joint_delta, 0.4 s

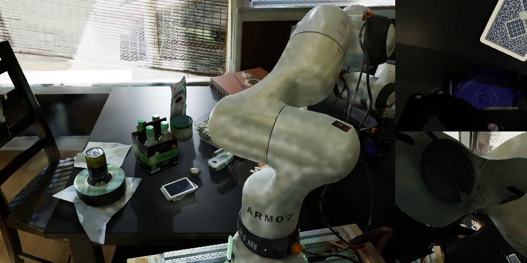R joints -41 62 -13 -79 17 139 24, 447 -557 3, 0 0 -100, 99 13 0, 88. Camera -491 229 772, 83 -15 -53, -18 -98 -1

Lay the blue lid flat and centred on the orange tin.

R500498499502500499500500
